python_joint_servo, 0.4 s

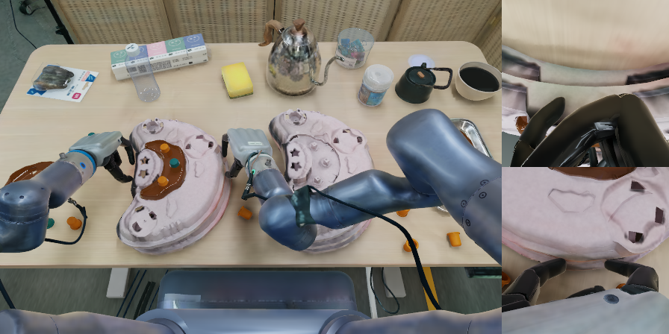R joints 73 -122 17 -70 -17 67 -38, 406 67 50, -2 50 -86, 98 19 8, 42, tips 1 95 119, -10 128 143, -19 80 94, -33 81 77, -49 81 65. L joints -16 -85 -35 -101 22 44 65, 381 281 63, -3 -55 -83, 99 11 -10, 39, tips 15 92 117, 36 124 140, 34 77 90, 45 78 69, 61 79 61. Camera 4 4 700, 52 1 -86, 1 -100 -1
right.servo_j([1.273, -2.130, 0.295, -1.215, -0.298, 1.168, -0.660])
right.gripper.move(0.042)
right.move_thumb(0.001, 0.095, 0.119)
right.move_index(-0.010, 0.128, 0.143)
right.move_middle(-0.019, 0.080, 0.094)
right.move_ring(-0.033, 0.081, 0.077)
right.move_little(-0.049, 0.081, 0.065)
left.servo_j([-0.284, -1.481, -0.608, -1.761, 0.388, 0.761, 1.142])
left.gripper.move(0.039)
left.move_thumb(0.015, 0.092, 0.117)
left.move_index(0.036, 0.124, 0.140)
left.move_middle(0.034, 0.077, 0.090)
left.move_ring(0.045, 0.078, 0.069)
left.move_little(0.061, 0.079, 0.061)

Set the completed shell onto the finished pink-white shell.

right.servo_j([1.272, -2.141, 0.275, -1.202, -0.318, 1.142, -0.631])
right.gripper.move(0.041)
right.move_index(-0.010, 0.128, 0.142)
left.servo_j([-0.288, -1.518, -0.608, -1.752, 0.410, 0.736, 1.129])
left.gripper.move(0.044)
left.move_thumb(0.015, 0.093, 0.117)
left.move_index(0.036, 0.124, 0.139)
